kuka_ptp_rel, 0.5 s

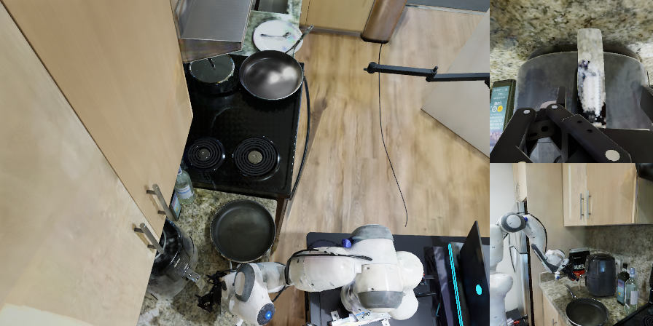R joints 32 8 -31 -133 -97 162 120, 609 10 134, 64 -33 -70, 46 89 0, 75. Camera 448 263 1602, 1 -46 -89, -100 -3 0

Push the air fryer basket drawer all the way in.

PTP_REL {A1 1.26, A2 -10.70, A3 3.07, A4 -5.62, A5 7.37, A6 -6.86, A7 -8.40}
GRIP(87.3)
